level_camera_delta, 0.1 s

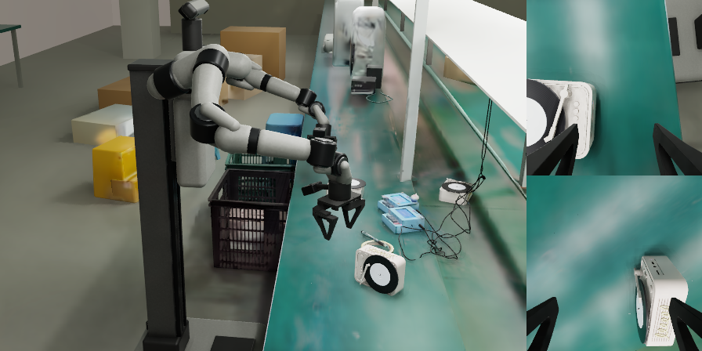R 192 679 1458, 1 100 0, 69 -1 73, 89. L 202 721 2118, -11 88 -46, -97 0 23, 60. Base. Camera 840, 0 34 94, 100 0 0

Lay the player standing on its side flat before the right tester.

R500500500 L500500500500500500499 B510502500
